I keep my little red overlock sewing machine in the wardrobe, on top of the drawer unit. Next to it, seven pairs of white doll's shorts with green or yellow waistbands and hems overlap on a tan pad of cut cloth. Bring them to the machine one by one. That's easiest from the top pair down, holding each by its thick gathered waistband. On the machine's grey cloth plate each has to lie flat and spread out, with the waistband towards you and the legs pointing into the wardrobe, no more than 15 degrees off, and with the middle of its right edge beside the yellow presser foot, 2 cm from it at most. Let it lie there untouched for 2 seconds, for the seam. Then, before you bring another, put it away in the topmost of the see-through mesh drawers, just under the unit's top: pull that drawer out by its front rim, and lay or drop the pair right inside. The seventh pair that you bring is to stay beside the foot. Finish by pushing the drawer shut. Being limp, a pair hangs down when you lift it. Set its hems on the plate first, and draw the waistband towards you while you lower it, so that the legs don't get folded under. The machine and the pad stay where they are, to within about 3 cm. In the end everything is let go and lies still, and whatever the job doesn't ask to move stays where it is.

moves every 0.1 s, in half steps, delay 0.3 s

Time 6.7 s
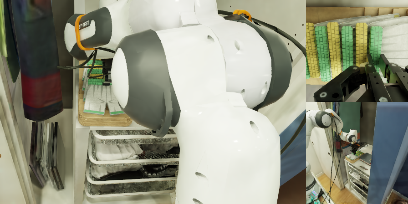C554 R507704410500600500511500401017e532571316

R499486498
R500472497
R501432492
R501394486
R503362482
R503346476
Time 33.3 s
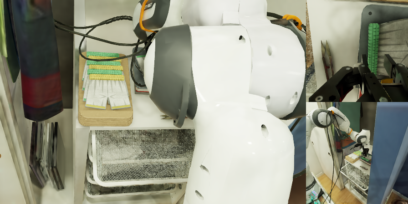C554 R551696418500600500482500598033e541569316

R499496496
R499496496
R497508500
R497520503500498500500
R497534503
R498550504
R500554506
R498554510
R498542513
R496528514
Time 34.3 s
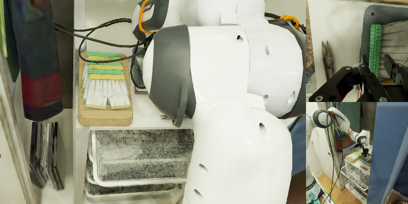C554 R551699417501600498481502598033e541570317

R495518515
R493514516
R493512516
R493512516
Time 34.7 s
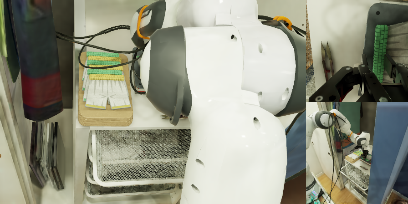C554 R552703417502600498481502598033e541572319

R493512514
R496512511
R499508508
R501504504
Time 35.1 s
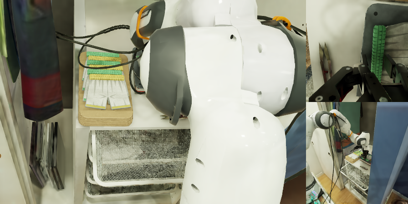C554 R551703418501600499481501598033e541572319

hold
hold
hold
hold
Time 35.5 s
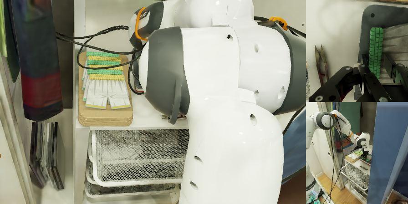C554 R551705419501600500481500598033e540573320

hold
hold
hold
hold
